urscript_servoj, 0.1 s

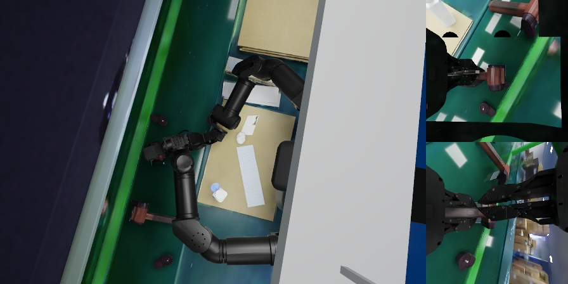R joints -62 -46 104 -105 -71 -10 -37, 538 -30 49, 79 44 -42, 49 -87 0, 31. L joints 89 164 83 -85 169 -11 82, 516 -22 118, 12 4 -99, 48 -88 2, 10. Camera 297 104 1308, 4 -17 -98, -98 -22 0
servoj([-1.0818, -0.7980, 1.8138, -1.8379, -1.2449, -0.1677, -0.6432]) # right
rq_move(183) # right
servoj([1.5573, 2.8668, 1.4481, -1.4893, 2.9512, -0.1961, 1.4306]) # left
rq_move(232) # left

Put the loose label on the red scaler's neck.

rq_move(255) # right
servoj([1.5617, 2.8987, 1.4519, -1.4322, 2.9518, -0.1712, 1.4337]) # left
rq_move(242) # left
